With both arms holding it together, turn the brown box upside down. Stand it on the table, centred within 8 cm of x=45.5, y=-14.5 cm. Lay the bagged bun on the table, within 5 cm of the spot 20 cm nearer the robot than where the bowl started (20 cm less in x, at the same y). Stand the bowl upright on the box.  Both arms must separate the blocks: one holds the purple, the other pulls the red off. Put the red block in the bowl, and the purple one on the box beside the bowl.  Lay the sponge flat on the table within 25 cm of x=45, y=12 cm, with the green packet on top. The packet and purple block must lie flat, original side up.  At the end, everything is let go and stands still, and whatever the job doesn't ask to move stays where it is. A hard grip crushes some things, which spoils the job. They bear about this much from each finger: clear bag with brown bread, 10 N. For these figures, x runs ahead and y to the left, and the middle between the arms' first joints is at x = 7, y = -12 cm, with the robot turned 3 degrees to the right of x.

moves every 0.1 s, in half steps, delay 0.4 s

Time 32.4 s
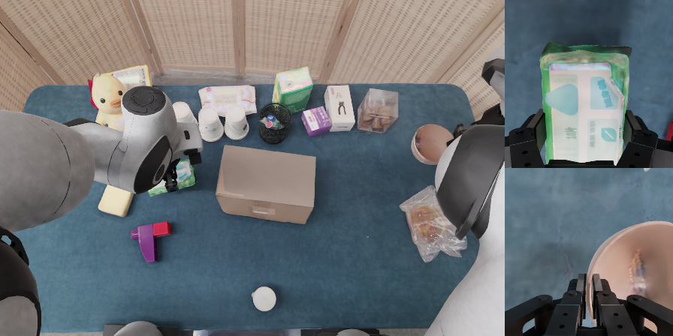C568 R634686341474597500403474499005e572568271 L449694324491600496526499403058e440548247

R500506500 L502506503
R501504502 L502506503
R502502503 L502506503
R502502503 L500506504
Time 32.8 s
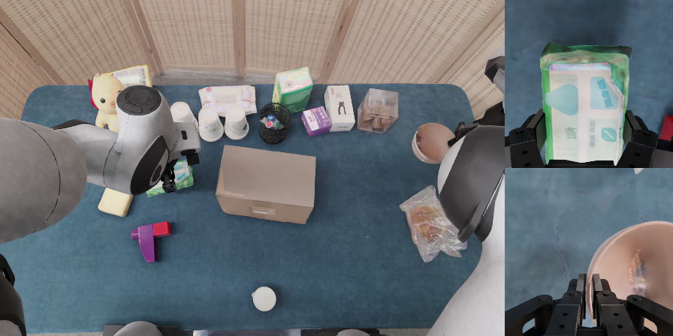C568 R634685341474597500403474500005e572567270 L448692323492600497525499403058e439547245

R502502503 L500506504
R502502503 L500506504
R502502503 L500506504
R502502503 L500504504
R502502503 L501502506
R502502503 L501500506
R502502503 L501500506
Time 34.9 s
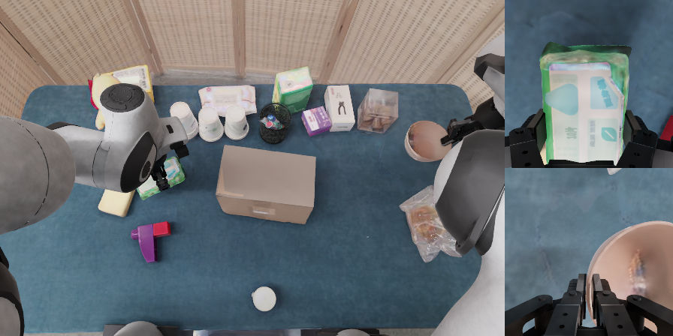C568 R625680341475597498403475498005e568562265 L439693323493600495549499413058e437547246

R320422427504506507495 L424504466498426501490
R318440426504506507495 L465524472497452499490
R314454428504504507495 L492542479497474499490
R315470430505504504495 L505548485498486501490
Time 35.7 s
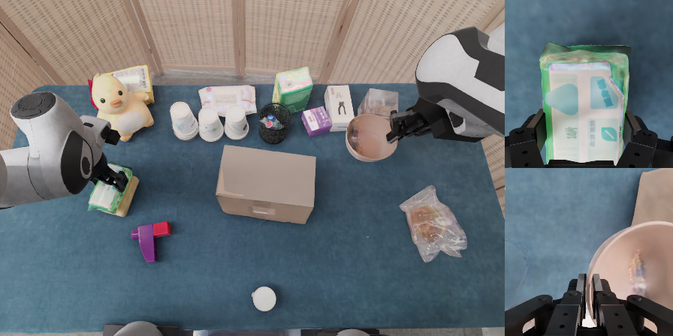C568 R576655330475597498403475498005e567544226 L409696317498600491596499473058e430548247

R379510448501506502495 L508500502
R429532463501506502495 L508498502503498501524
R467550475502506503495 L508498502503498501524
R490554483500508504495 L509498499500498500524
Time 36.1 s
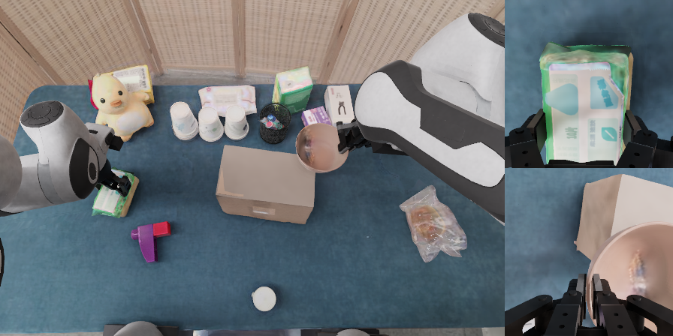C568 R548653323474597499403474497005e569543215 L409701316498599490597499475058e430550252

R500552488500508504495 L508498498500500500516
R500536493499506505495 L507474496500500500508
R500522496 L504450495
R498510497 L514416480493494500496
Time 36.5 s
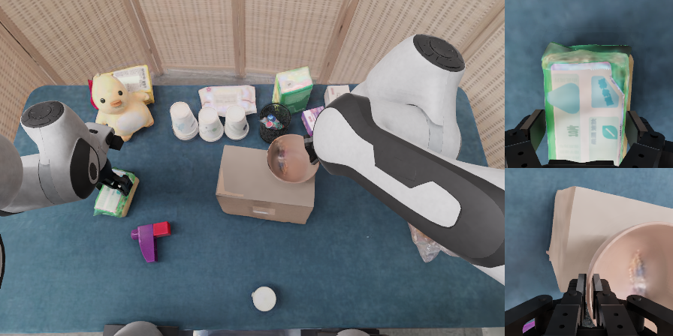C568 R536657318475597500403475497005e568543213 L409701317498600491597500475070e430550252

R498506497 L524388463487488501500
R498506497500500504525 L557398423469470502484
R498506497500500504525 L584418390456456505487
R498506497501500502523 L597446373449450504487
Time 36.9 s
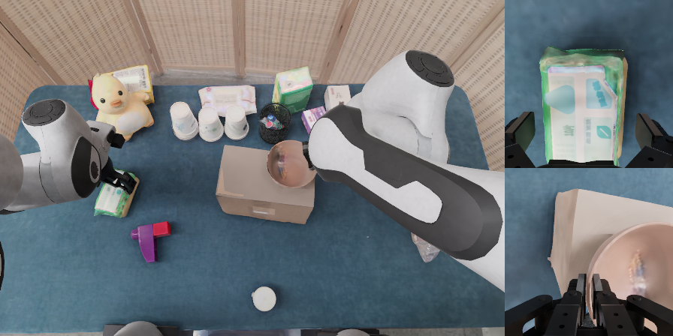C568 R536661317476597500403476499005e567543215 L411699317498600491597500476082e431549250

R498504497501500502514 L600468370447448505500
R498502497500500500505 L581484393458458504500
L559490415467466503500
L529492446480480502500
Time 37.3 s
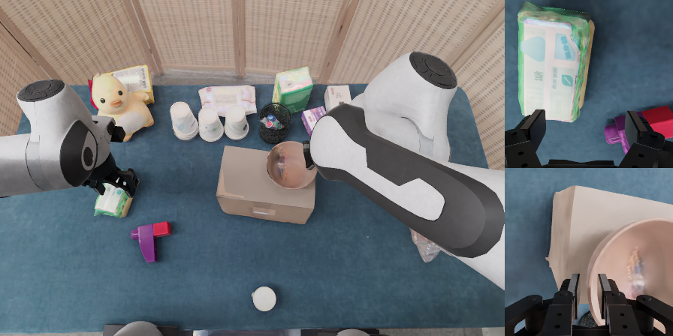C568 R536662317474596500404474500021e567543215 L420687308502597475600497493065e432545238

L511490468489488502500
L501490481493494500500
L500490484
L499490487
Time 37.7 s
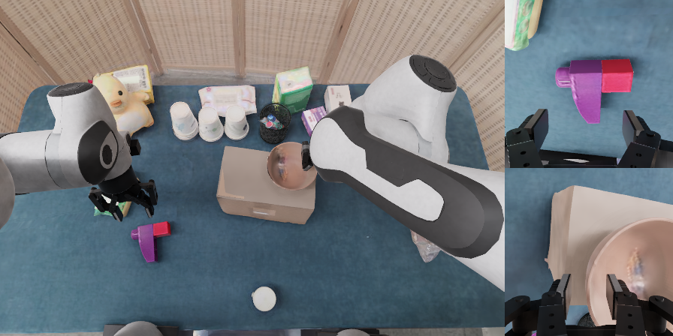C568 R536662317473596500404473500030e567543215 L433685294507590457599499515061e433544235

L497492488
L497492490
L497492495
L496494498
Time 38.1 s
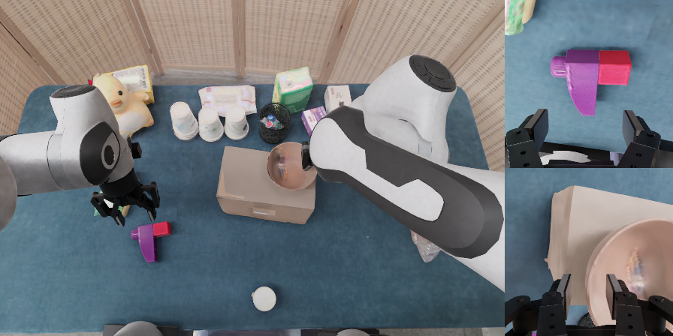C568 R535662317473596500404473500030e567543215 L434684292508589455598500518061e433544235

L496496498
L496500498
hold
hold
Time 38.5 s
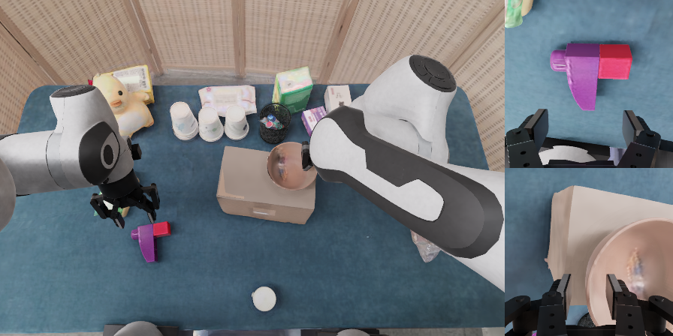C568 R535662317473596500404473500030e567543215 L434684291508588453598500518061e433544234

hold
hold
hold
hold
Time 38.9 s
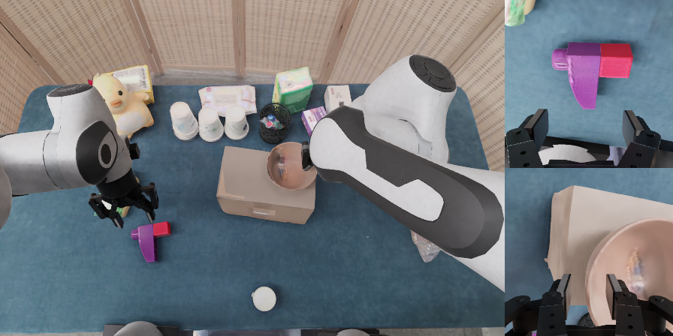C568 R535662317473596500404473500030e567543215 L434683291509588453598500519061e433544234

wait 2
R507478500 L501522495503502501500
R513454499 L503544485
R519426501503494501500 L503572473503504501500
R522404499503490501500 L505592465503506501500
R507410500512470505506 L507598464502506499500
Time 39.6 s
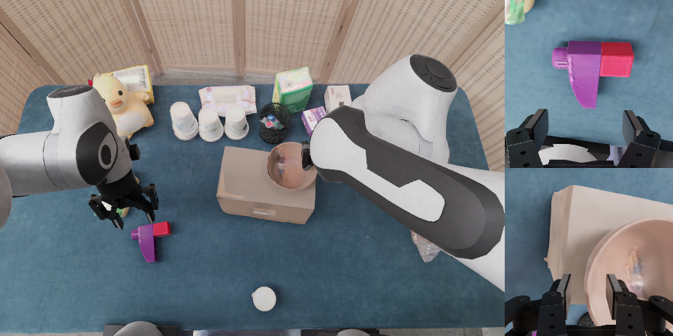C568 R535662317473596500404473499030e567543215 L434683290509588453598500519061e433544234

R489424502518452508506 L510594466500506500500
R471448503526436508509 L512584472499506498500
R460466503527428510506 L512576477499506498500
R450474506528424512509 L511564484
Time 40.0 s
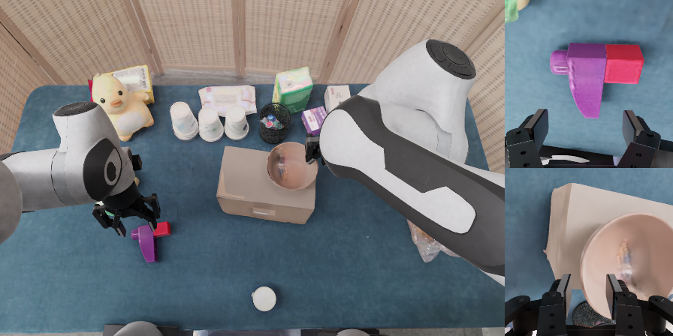C568 R536653318472596502404472496031e570543210 L433691286508589455598501519061e433544236

R446476511530424515506 L511556487
R445474516532424516509 L510540494
R444474519535426517505 L510528501
R445472521535426517506 L509518504502504499489
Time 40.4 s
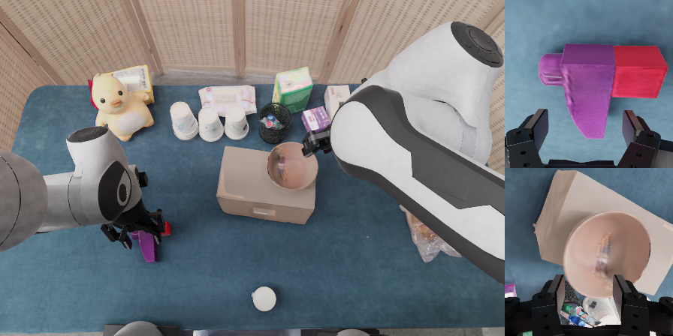C568 R533644319467594506411472465042e574544205 L434702280508589455598501518061e434546244

R444472519536426518500 L509514507502504499489
R445472521536424518500 L509512507502504499460
R445472521535424517500 L509512507502506499460
R446472522535426517500 L507512505500504500460
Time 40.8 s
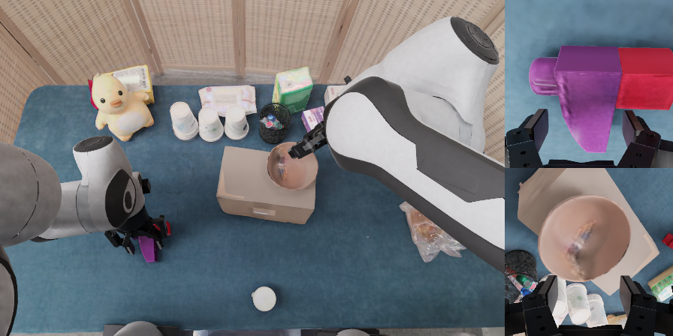C568 R525641320459591507432475431052e576544206 L434706278508589454598501518060e435548248

R445474521534426515500 L506510503500504500461
R453480518526436513500 L504484502500502500466
R462486518521446508500 L504462502500502500466
R476492514513464506500 L513424511498502501466
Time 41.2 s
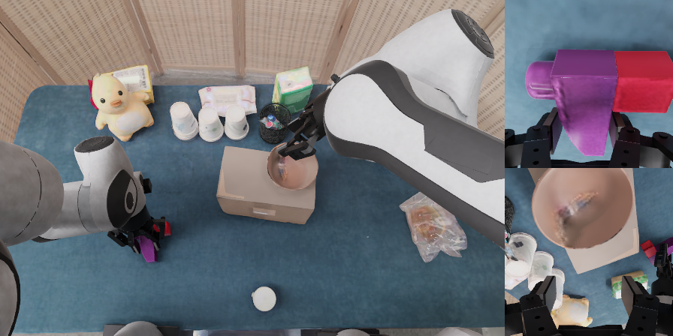C568 R517637321450586506465485408055e579545209 L435707279507589455599500517037e435548249

R485496514506478503500 L521388516
R492498510502488503500 L534352526
R495500507499492503500 L541330534
R494500506499492503500 L550322538502498503490
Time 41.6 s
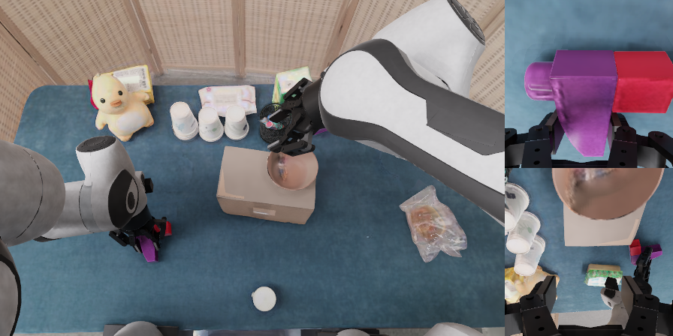C568 R510633322444583502493498400055e580545213 L435706279507589455599500516034e435547247

R494500506498492501500 L554322540502500503490
R495500507 L569340547503500498490
R497502506 L588358555502502492490
R498502504 L607390565500504484490
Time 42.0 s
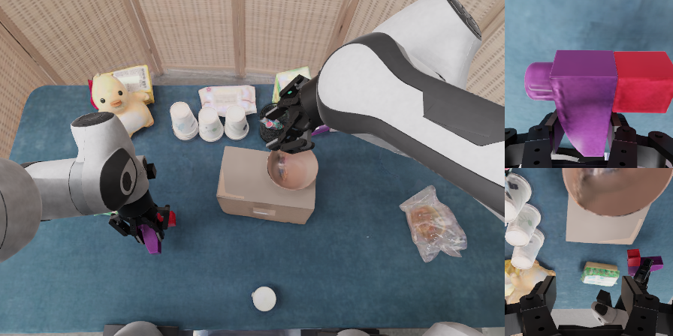C568 R510633323443582501498500400055e579545214 L442689283509588454599497515034e435544234

L620414574499508478490
L625436582497510474490
L628448588494514471490
L616460587494514471490
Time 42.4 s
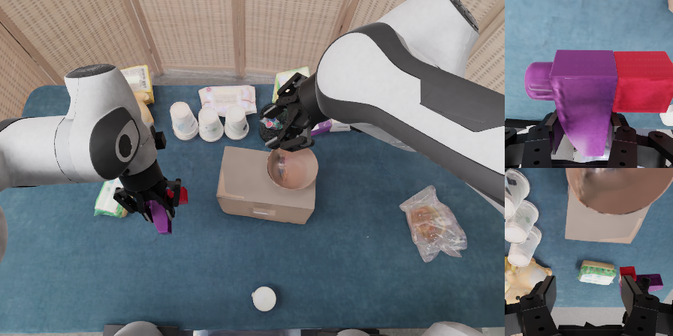C568 R509633324443582499501500400055e577544216 L454667292512589457599492512034e434542221

L607466584494514474490
L578474566493512481490
L555476551494510485490
L528482532495506491490
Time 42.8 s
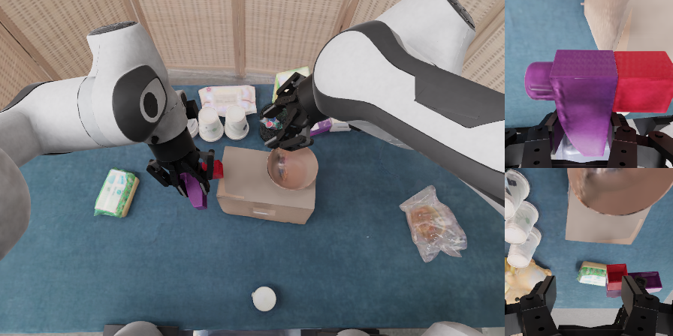C568 R509633324443582499501500400055e577544216 L474656303523588459597478507034e436543226

L508482518495504496490
L498484508495502499490
L492484502
L491484501
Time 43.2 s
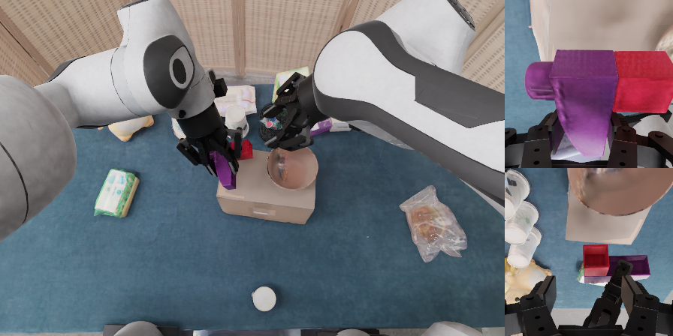C568 R509633324443582499501500400055e577544216 L488654312530585457594467502034e440544236

L491484501
L490486503
L490492503
R501502497 L490496503
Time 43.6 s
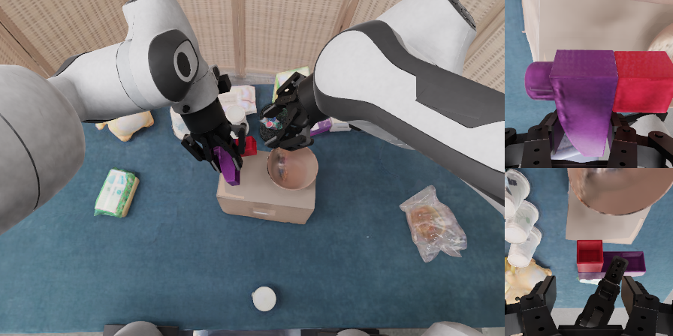C568 R509633324443582499501500400055e577544216 L489654313531584456594466502034e441545238

R501502497 L494500501
L496502500
hold
hold
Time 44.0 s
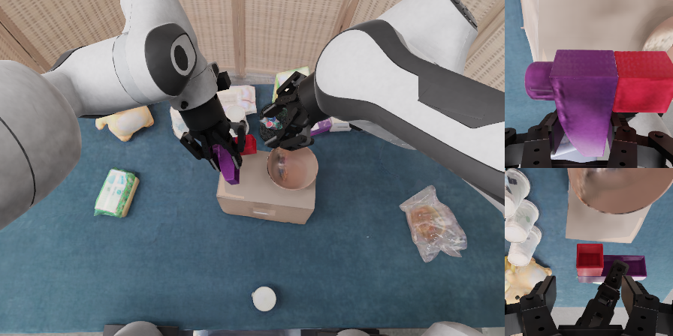C568 R509633324443582499501500400055e577544216 L489652314532583455594466502034e441545238

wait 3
R492522502
R483542503
R471562506
R460576512502498499500
R456580516
R457576518
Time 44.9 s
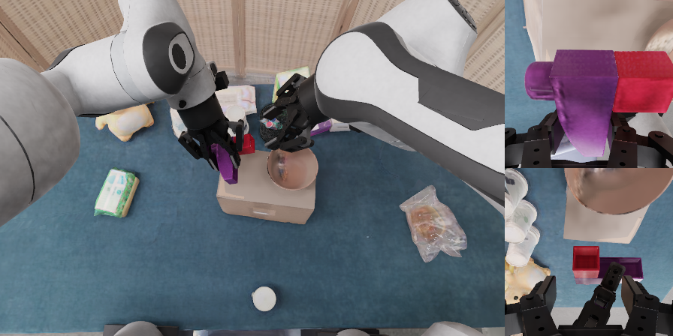C568 R509634323442582498501499400055e577544216 L488652314531583454594466502034e440545239

R465564520504500495500
R473552521504500495500
R484534521505500497500
R492520521508500498500
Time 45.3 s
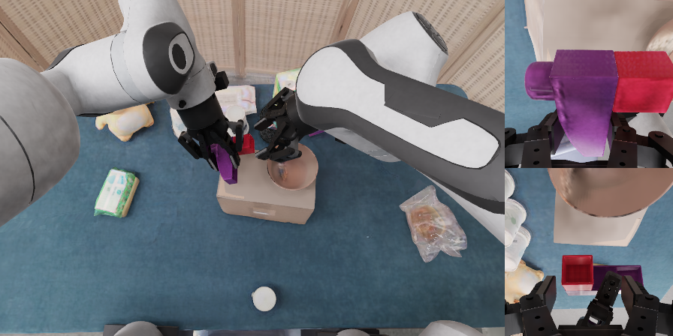C568 R504642321441581496502497400055e573544219 L488652314531583454594466502034e440545239

R495512524508500498490
R496508521506500499490
R495506519506500499460
R494508517506500499460
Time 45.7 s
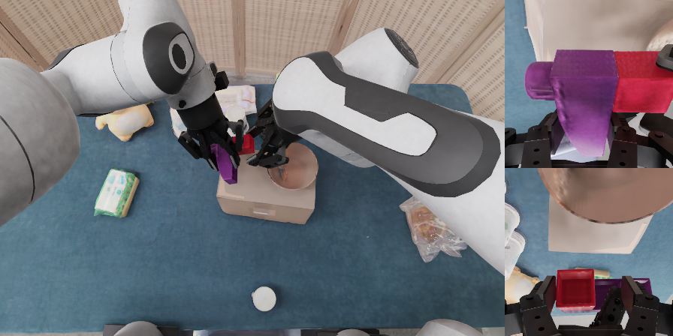C568 R500648321442581495502496400055e568543223 L488652314531583454594466502034e440545239

R495508515503500498460
R494508506502498499467
R500506504501498497470 L504500502
R506502503501498497470 L505498501
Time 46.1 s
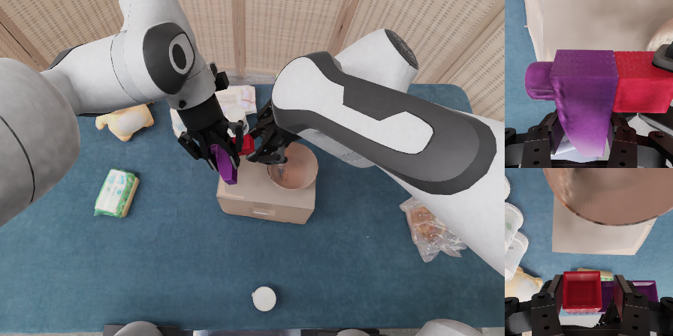C568 R500649323442581497501497400037e567543224 L488652313531583454594466502034e440545239

R515498503501498497470 L505498501
R524494502 L506498499
R536490502 L506498499
R547486501 L506498499
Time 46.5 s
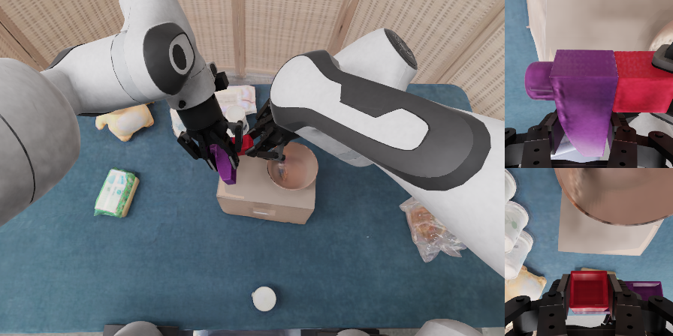C568 R500649324442581498501499400030e566543224 L487652314530584454594467502034e440545239

R557482499 L503498498
R569478499 L500498496
R581474499 L495500496
R590470499 L488504495
R604482481500502493490 L482504497
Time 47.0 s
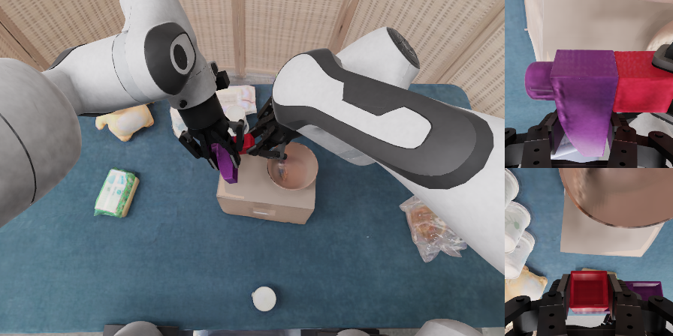C568 R501648324442581499502499400030e567543224 L488652314531584455594466502034e441545239

R607492454498502489490 L484504496
R592510432498502489490 L495514499501506513490
R580524419498502489490 L503524501501510522490
R553540432498502492490 L516534504502514536490
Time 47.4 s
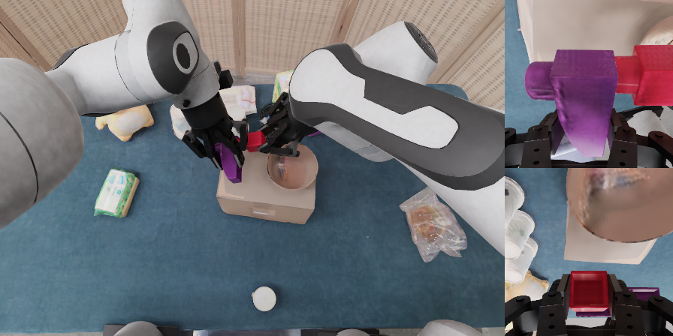C568 R508647325443582499502500400030e570543222 L490652314532583455594465502034e441545239

R533550450499504494490 L529544511501516546490
R517558469501504495490 L539554519503518549490
R510564482 L543562526502518547490
R508556490 L537566527503512533490
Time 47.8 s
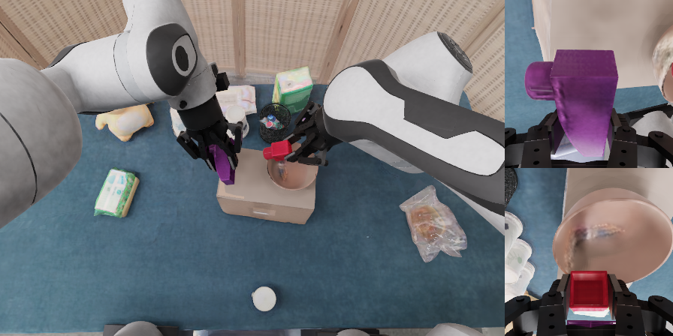C568 R521651320448585498503500400030e575544218 L486653313525585454596471499034e441545239

R505548497 L529568525501504518490
R506528499 L520558523501500509490
R505512501 L513550522
R504504500 L514532520
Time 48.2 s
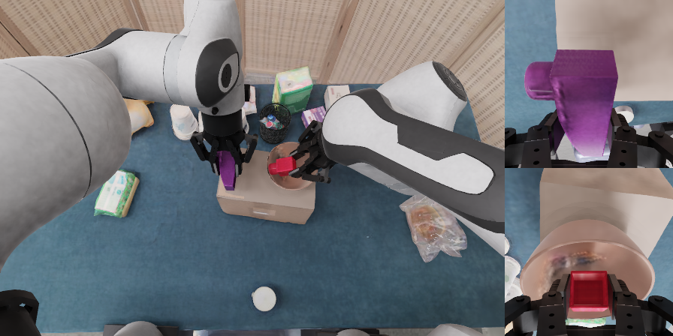C568 R523659315449586498502499400030e575544217 L488659313501589454599494490034e445547244

R503504498 L514518520
R503502498500502500514 L516510519
R503502498500502500512 L516508519
R503502498500502500512 L516508519505498501516
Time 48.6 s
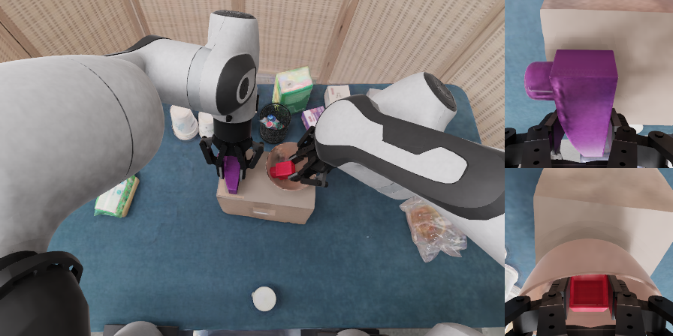C568 R524664315450587499501499400030e573544220 L490667313495588453599499488034e448549249

R503502498500502500506 L514510515503500501516
R502476496 L512508509501500502516
R502452496 L509506504501500502509
R512410497 L508484509
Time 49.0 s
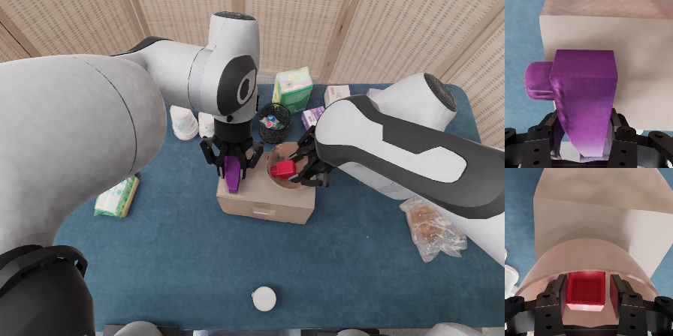C568 R524664315450587499501499400039e573544220 L490668314495588453599499488034e449550250

R523374496 L506462518
R543348494 L496428533
R563336493 L486400543
R566362489498502501540 L468384549
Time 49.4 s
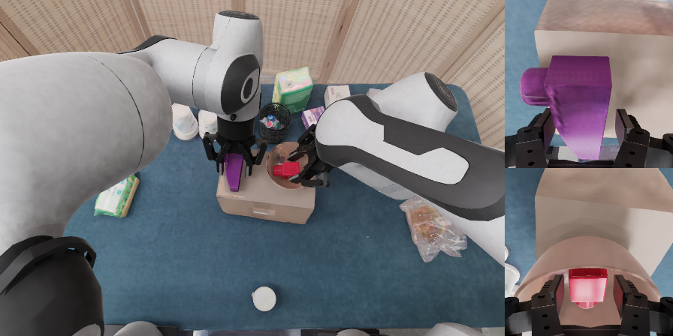C568 R524663316450587499501500400042e574544219 L491669316495589454599500489050e450551252

R559392486497502499540 L453378551
R541434483495502496539 L452398540497500499535
R525464483494502494530 L457418525496502498535
R516482484493502492521 L470448508495504496531
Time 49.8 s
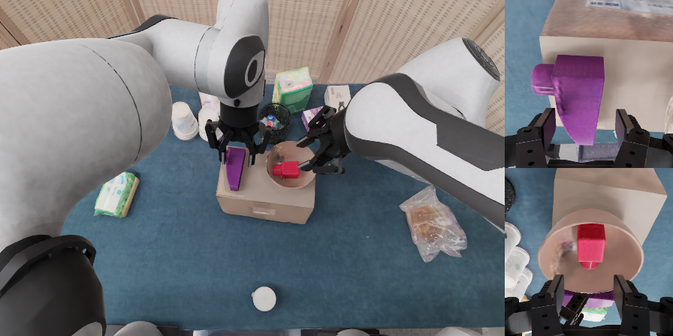C568 R528645317449586500502501400044e580545210 L492661321494589456599501488050e450551252

R514488485493502492513 L479470496495504496523
R515488486493502492500 L484484489494506497514
R515488486493502492500 L486488487494506497506
R515486489496502493500 L486488487495506496500
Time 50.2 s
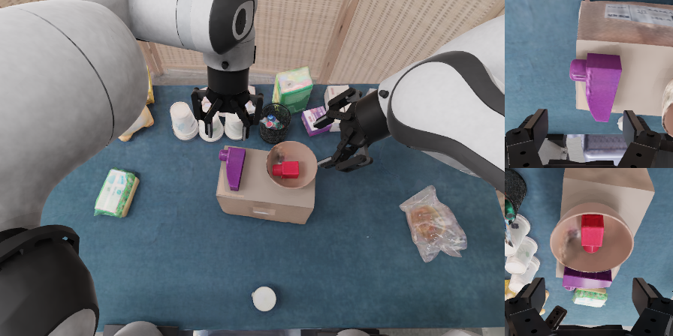C568 R532636317446584502501503400077e585547203 L488647329494590456600502491066e448551252

R510488494 L487488489495506496500
R505490497 L488488491496504498500
R502496499 L491490493
L495492496
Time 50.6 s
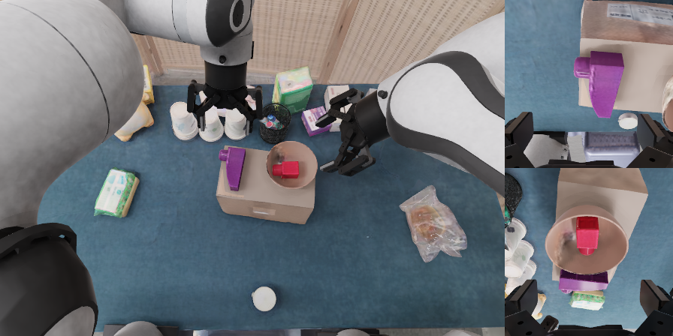C568 R533636315449586500501500400084e584547203 L487646329494590456600502490085e448551252

L498494497
L501496497
L502498496
hold
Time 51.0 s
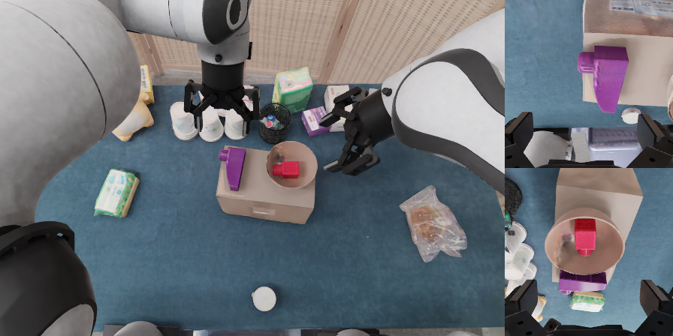C568 R534634315450586500500500400084e584547201 L485645329494589454599501488085e448551252

L502502496
L502502496
L502502496
L502502496
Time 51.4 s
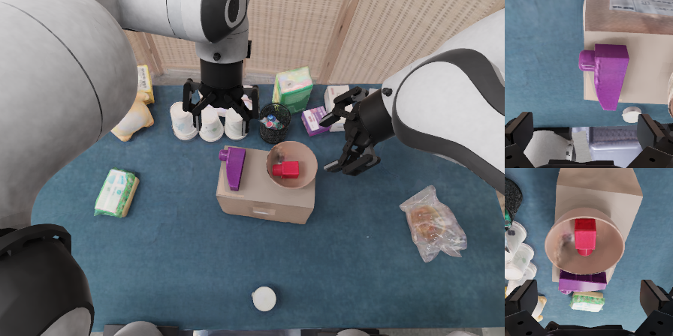C568 R534634315450586500500500400084e584547201 L485644329494589454599501488085e447550252

L502502496
L502502496
L502502496
hold
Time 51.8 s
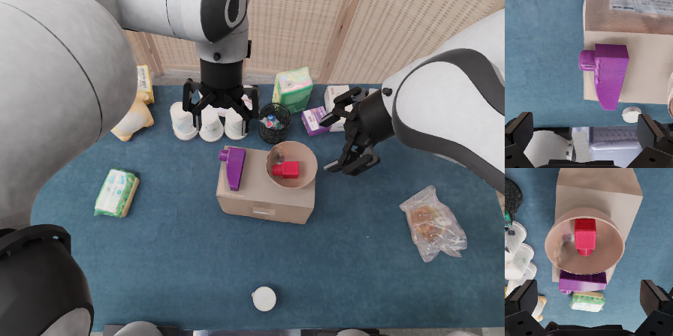C568 R534634315450586500500500400084e584547201 L485644329494589454599501488085e447550252

hold
hold
hold
hold
